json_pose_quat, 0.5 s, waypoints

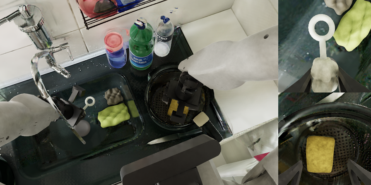R 333 -161 222, -11 11 -99, 62 79 2, 75. L 466 189 84, 3 -33 -94, -79 -59 18, 39. Camera 135 63 1125, 30 -12 -95, -36 -93 0
{"right": {"position": [0.333, -0.161, 0.222], "rotation": [0.072, -0.325, -0.942, -0.035], "gripper": 0.075}, "left": {"position": [0.466, 0.189, 0.084], "rotation": [0.144, 0.886, -0.432, 0.087], "gripper": 0.039}}

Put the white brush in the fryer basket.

{"right": {"position": [0.346, -0.176, 0.264], "rotation": [-0.015, -0.228, -0.972, -0.063]}, "left": {"position": [0.463, 0.266, 0.163], "rotation": [0.086, 0.841, -0.524, 0.105], "gripper": 0.029}}
